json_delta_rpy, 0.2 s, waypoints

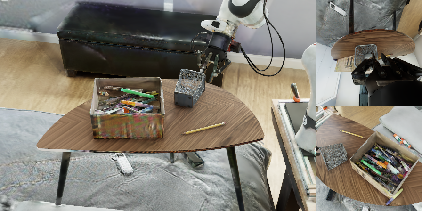R 417 -97 64, 34 62 -70, -88 47 -2, 31. Camera 600 1157 960, 0 -77 -63, -100 0 1

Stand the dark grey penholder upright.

{"arm": {"position": {"x": 5.7, "y": 8.5, "z": -9.7}, "rotation": {"roll": 0.0, "pitch": -0.1, "yaw": 0.2}}}
